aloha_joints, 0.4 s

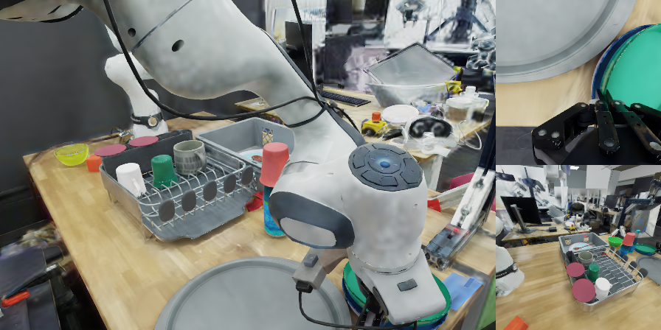R joints -24 49 -4 -98 44 155 7, 625 -315 43, 31 11 -94, 90 28 33, 5. Camera 236 -520 515, 51 75 -42, 81 -58 -6
[-0.413, 0.859, -0.078, -1.712, 0.764, 2.703, 0.123, 0.05]

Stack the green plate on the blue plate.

[-0.414, 0.863, -0.076, -1.708, 0.765, 2.708, 0.117, 0.00]
